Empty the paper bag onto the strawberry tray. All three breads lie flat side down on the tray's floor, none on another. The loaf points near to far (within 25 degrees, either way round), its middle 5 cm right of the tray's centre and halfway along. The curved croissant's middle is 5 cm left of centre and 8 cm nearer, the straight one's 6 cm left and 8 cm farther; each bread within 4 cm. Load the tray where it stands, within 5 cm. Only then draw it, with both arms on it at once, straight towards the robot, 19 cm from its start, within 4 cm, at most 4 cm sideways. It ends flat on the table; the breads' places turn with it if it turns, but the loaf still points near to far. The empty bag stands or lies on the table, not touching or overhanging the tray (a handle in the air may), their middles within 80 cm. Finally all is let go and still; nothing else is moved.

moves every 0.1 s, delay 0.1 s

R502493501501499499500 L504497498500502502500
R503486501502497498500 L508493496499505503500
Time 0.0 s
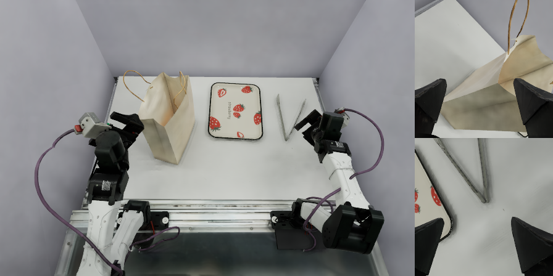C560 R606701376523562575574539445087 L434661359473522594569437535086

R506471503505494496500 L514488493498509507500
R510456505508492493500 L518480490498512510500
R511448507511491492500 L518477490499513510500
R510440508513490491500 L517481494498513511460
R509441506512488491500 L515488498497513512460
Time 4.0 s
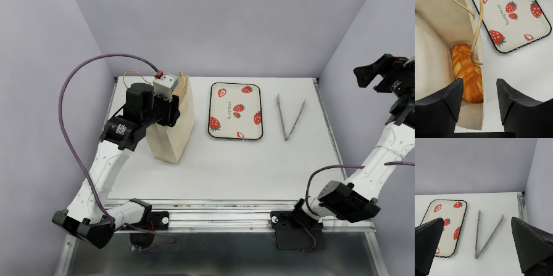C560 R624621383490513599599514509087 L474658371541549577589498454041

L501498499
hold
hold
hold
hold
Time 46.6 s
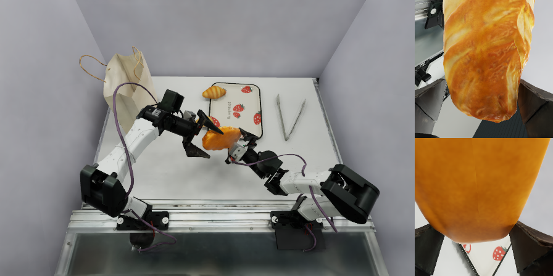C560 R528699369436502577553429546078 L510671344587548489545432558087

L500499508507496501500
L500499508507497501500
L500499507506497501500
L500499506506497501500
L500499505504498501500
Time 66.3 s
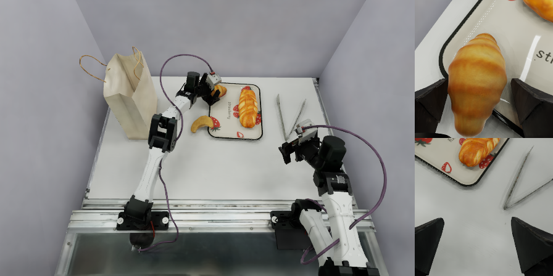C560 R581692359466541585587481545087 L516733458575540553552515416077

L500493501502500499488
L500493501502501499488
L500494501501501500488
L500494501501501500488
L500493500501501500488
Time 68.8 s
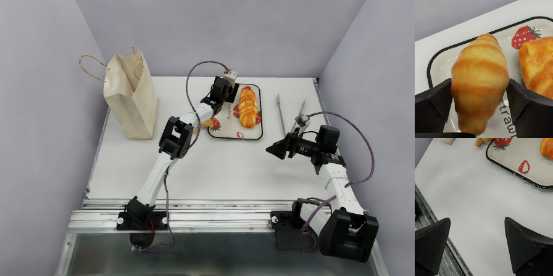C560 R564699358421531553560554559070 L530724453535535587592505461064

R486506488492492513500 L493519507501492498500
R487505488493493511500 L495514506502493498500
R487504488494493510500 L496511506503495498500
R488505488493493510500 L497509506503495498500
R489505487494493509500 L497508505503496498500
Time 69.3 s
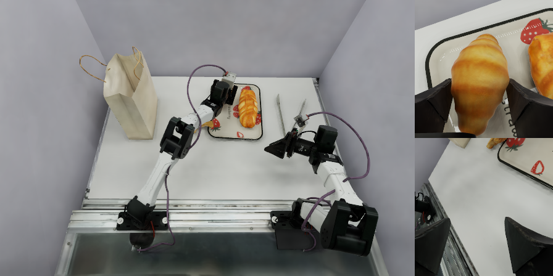C560 R562699358416524548552563557070 L528729454531537588594505465064

R490505488495494507500 L497510504503496499500
R491504487496495505500 L497509504502496499500
R492504488496495504500 L497509504502496499500
R492505487496495504500 L497510503502497499500
R492505487496495503500 L497510503502497499500
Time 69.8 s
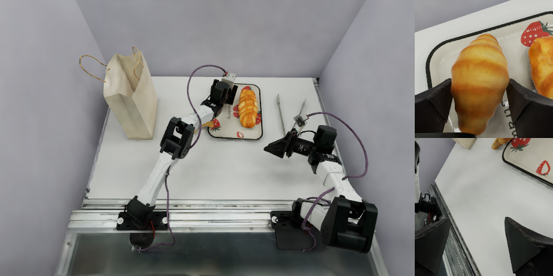C560 R561699358414522546548567557070 L528729455530535589594504466064

R493505489496496503500 L497508502501497499500
R495503492498497502500 L497507501
R498502495 L498506499
R499501498 L499505499
L500504499
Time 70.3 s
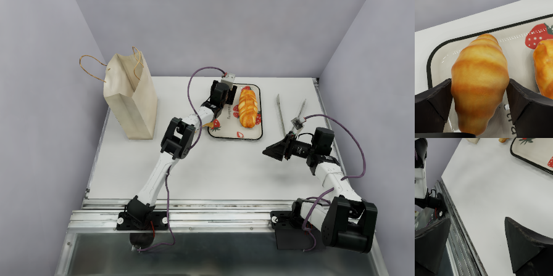C560 R559701355412520543544570557070 L527730455528533590595504469064

L500503499
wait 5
L501501499
L501503500
L501507500
L500511500
L501511500500500500518
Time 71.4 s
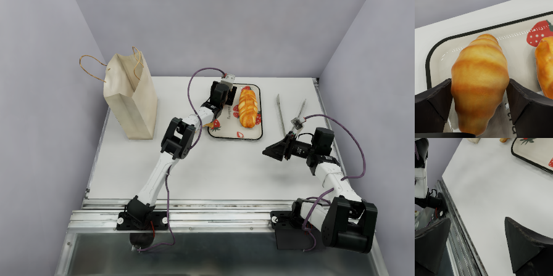C560 R559701355412520542543570557070 L527732455528534590595504469064

L501509500501500500518
L501504500501500500515
hold
L499494496
L498488492
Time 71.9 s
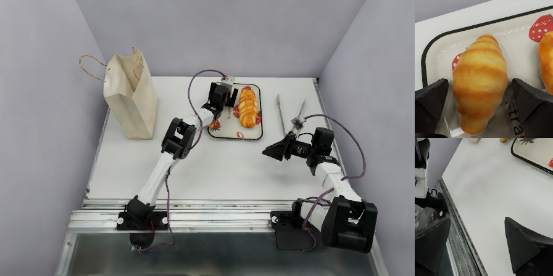C560 R559701355412520542543570557070 L527734455528534590595504469081

L495476484
L493463476497499501500
L491453470493496500500
L491443469491493497500
L489441468488489495500
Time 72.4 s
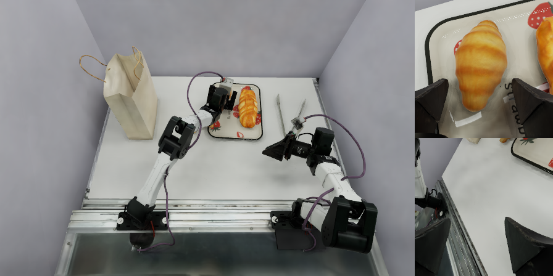C560 R559701355412520542543570557070 L525733448527538588595503470081

L485445466485485493500
L482458463481483493500
L479470461478481494500
L479476459477481494500
L479474459477481494500
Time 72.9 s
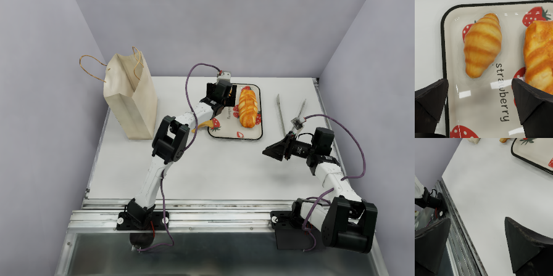C560 R559701355412520542543570557070 L522721437516553583599492486081

L479470458478480494494
L478466458479480494494
L478466456479480494488
L477472453479480494488
L476477451478481495488
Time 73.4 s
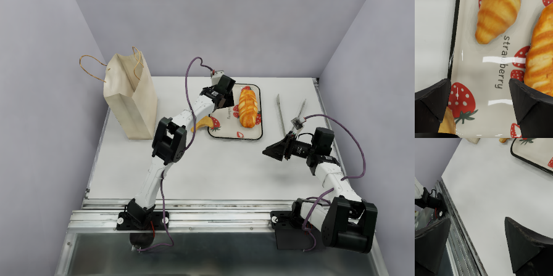C560 R559701355412520543544570557070 L517717425504574568598483513068

L476480450477481494494
L478481450477482494500
L480483453478483494500
L482488460481487495500
L483494464483489497500
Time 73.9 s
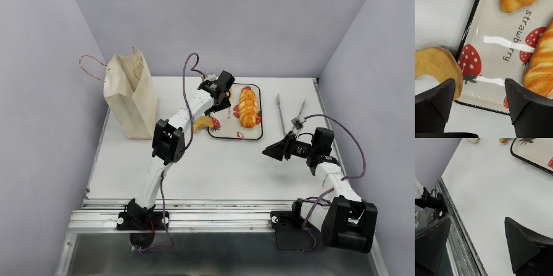C560 R559701355412520543544570557070 L513714413498586552592482534063

L484498468485491498500
L484496472487491498500
L484495476488492498500
L484494477489493498500
L485493480491495499500
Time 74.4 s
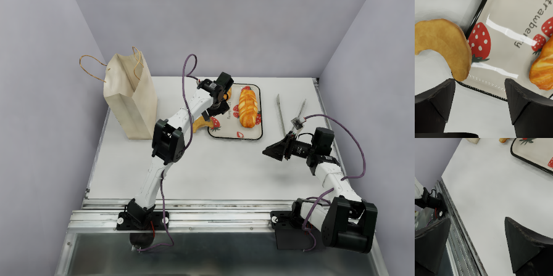C560 R559701355412520543544570557070 L512716406497592540587483545063

L485493481492496500500
L486491481492496500500
L486490481492496499500
L486489483494496500500
L486488484495497500500
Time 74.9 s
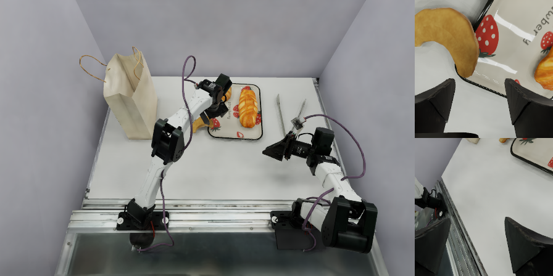C560 R559701355412520543544570557070 L511719403497594534585485550063

L487485486496498500500
L489480488
L490478490
L490478491
L490480492
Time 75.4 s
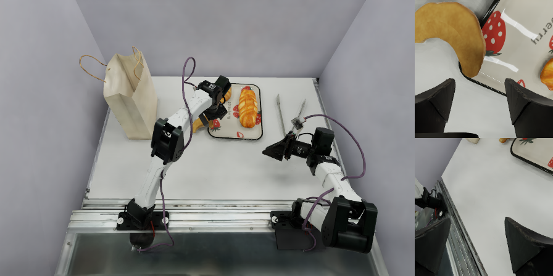C560 R559701355412520543544570557070 L510720401496595531584487552063

L492486494
L496495496
L499502498
L502504499
L502503501
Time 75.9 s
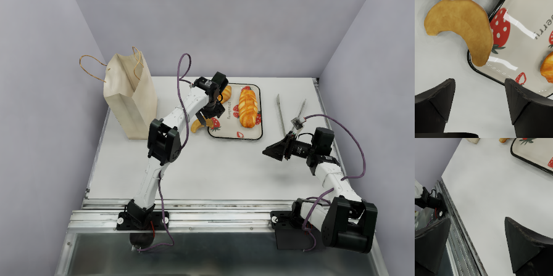C560 R559701355412520543544570557070 L507715399496595530584487553063

L503503502
L503504502
L502504501
L501506501
L500507500
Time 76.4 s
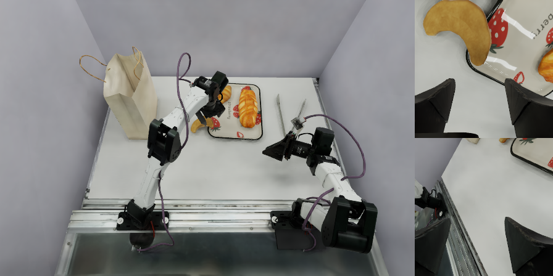C560 R559701355412520543544570557070 L507714399496595531584486553063

L501507500
L501507500
L500507501
L500506501
L500504501
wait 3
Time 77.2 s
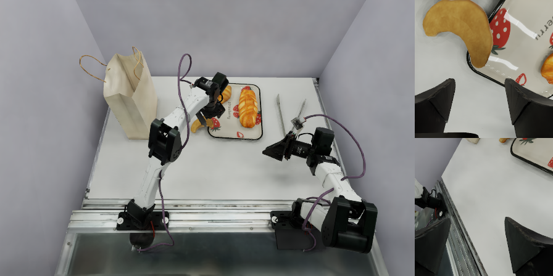C560 R559701355412520543544570557070 L507716399496596529584488553063

hold
L500503501502500500500
L500507502503500499500
L499516503504500499500
L498516506507499498500
L500507511509499496500
L502499517511499495500
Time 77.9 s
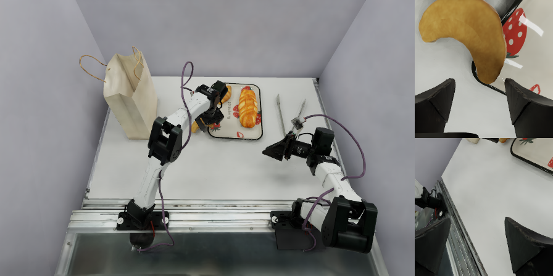C560 R559701355412520543544570557070 L506729397493596525584492553063

L504494521511500495500
L501496520509500496500
L499496516507500497500
L497498512505500499500
L496497507503500500500
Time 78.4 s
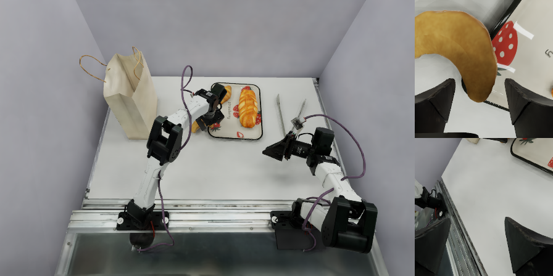C560 R559701355412520543544570557070 L508731402497595532583484553063

L497497504
L496497502
L496497502
L496497502
L496497502
L496497502502501501494
L496497502502501501494
L497497501501500501488
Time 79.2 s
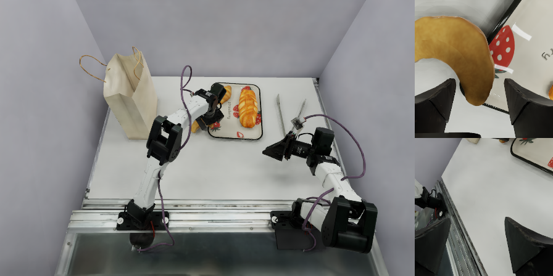C560 R559701355412520543544570557070 L508732403498594533583483553060

L498494501502500500488
L500493501502500500488
L500493501502500499488
L500493501501500499488
L501493501501500499488
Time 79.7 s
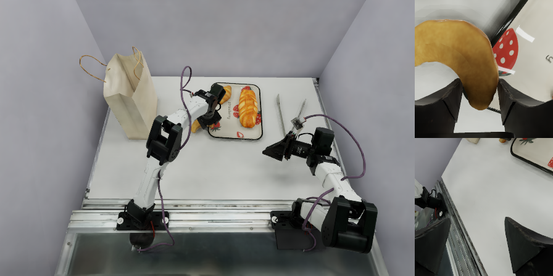C560 R559701355412520543544570557070 L507732403497594534583484553041

L501494501501500499488
L501496500501500499488
L501497500500500499488
L501498500500500499494
L500501500500500500494
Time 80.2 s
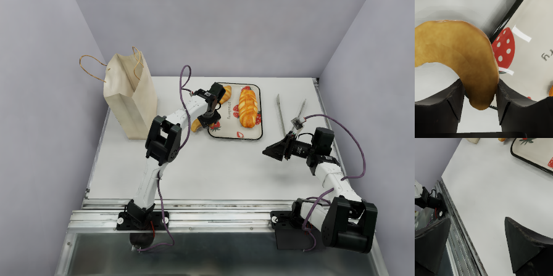C560 R559701355412520543544570557070 L507730404497594535583483552036

R499500499498499502500 L500496499499500500494
R497501499497498503500 L500491499499500500504
R493502498495496508500 L502477497498500499500
R489503497492494512500 L503464495498501498500
R486504495491492516500 L508458488494502493500
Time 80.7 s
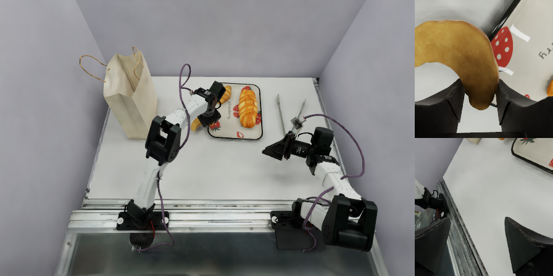C560 R558701356411519542541572555070 L507727404498593535583482552036

R485501495491491517500 L511462478489503490500
R488496497495492515500 L516469468483504486500
R491491498499493511500 L519474463479505483500
R495487499503495507500 L522480460477505481500
R497488498504497504500 L524485458475506480500
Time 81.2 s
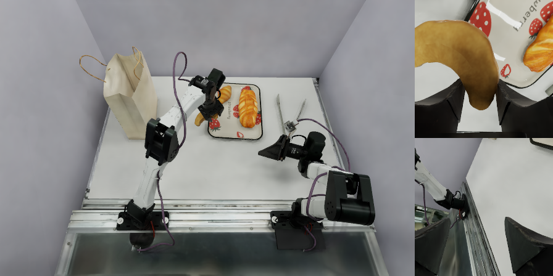C560 R554705355406508534524585546070 L512711400512595529582474551036

R498492497503498502500 L526490458474506479500
R499497497 L528489459474506479500
R499500497 L529490460474506478500
R500501497 L529490461473505478500
R500502497 L530493461472505478500
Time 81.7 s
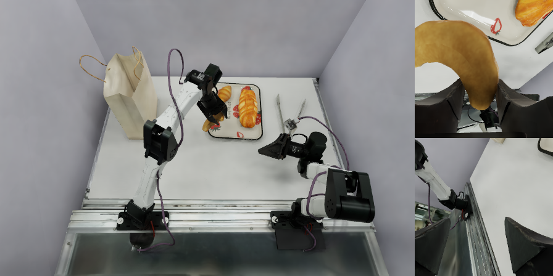C560 R553702355406505533522584550070 L519702389535593509579465551036

R500502498 L530492462472505478500
L530491462473506477500
L530491462472506477500
L530491461472506477500
L531483464474506475500
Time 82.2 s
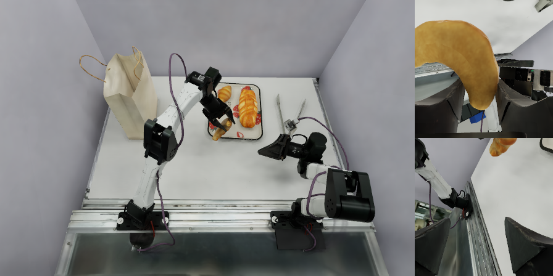C560 R553702354405505532521584550070 L527698377557581482573461556036

L531480466476505475500
L529476468479505475500
L527474471482505478500
L525474474485504480500
L522476478486504482500
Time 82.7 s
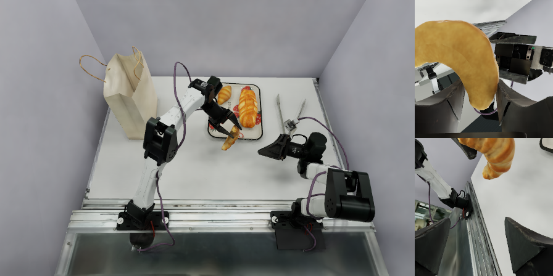C560 R553702354405505532521584550070 L535695369570563466567458561036

L518481480486503484500
L516482483487503485500
L514484483488503487500
L512484486490503489500
L512485485490503489500
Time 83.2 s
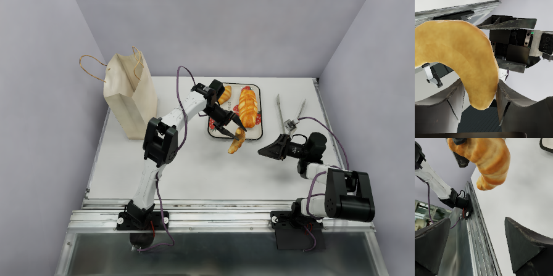C560 R553702354405505532521584550070 L538694366575554461564457564036

L511485484489503489500
L510487485489503490500
L509487487490503491500
L508487490492503492500
L506488490492503493500
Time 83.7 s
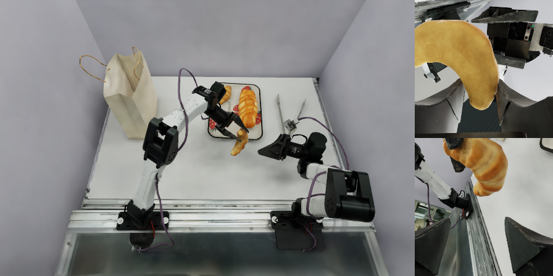C560 R553702354405505532521584550070 L540693364577548459562455565036

L505489490492502494500
L505490490492502495500
L505491491493502495500
L504492493495502496500
L502494496496501497500
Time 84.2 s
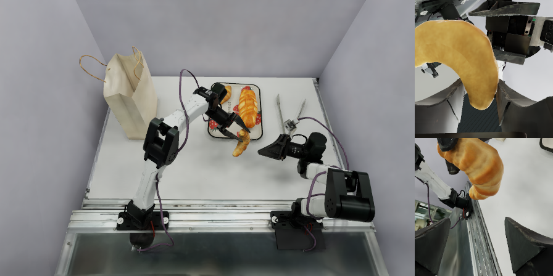C560 R553702354405505532521584550070 L541691362578544456561456566036

L500497499
hold
L499502501
L499503501
L499503501
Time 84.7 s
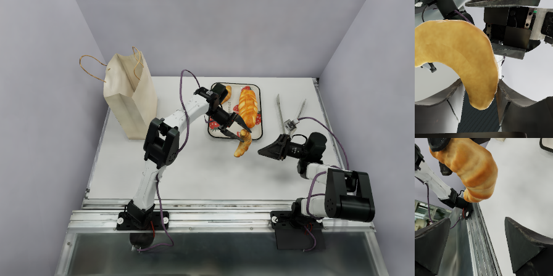C560 R553702354405505532521584550070 L541689361579540454561456567036

L499503501
L499502502
L499502501
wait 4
R497500502498498500500
R494501504495496501500
R488501508491493502500
R482499513489491502500
R478495513491492502500
R478494511494495502500
R482494508496498501500
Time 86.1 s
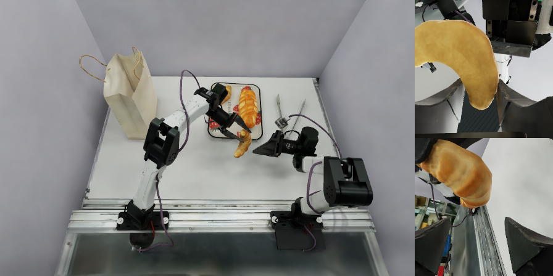C560 R548705356403506523516590541070 L541689361579540454561457567036

R485493509
R487491511
R488490511503501501500
R488491511504501501500
R490490511504501501500
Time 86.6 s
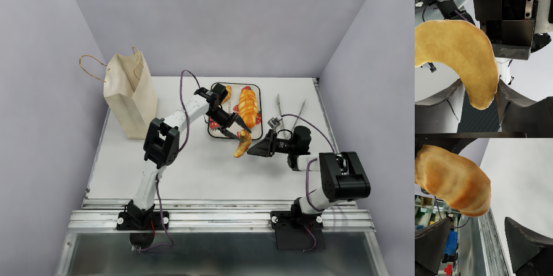C560 R543706357402508520515592536070 L541690361579540454561457567036

R489490511504501501500
R489489511504501501500
R491490510504501501500
R494490509504501501500
R496490508505501501500
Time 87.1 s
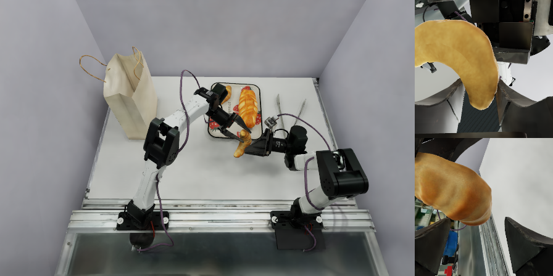C560 R540706357402508521515592535070 L541690361579541454561457567036

R497490508505501501500
R497490507504500501500
R497490507504500501500
R497491506503500501500
R498494504502500501494
